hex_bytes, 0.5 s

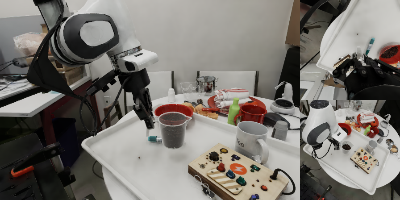R -14 263 448, 25 97 -3, 11 1 99, 27. Camera 403, -3 39 92, 100 7 0

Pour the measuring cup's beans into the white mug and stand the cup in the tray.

57A7E37507618E03AEFFF
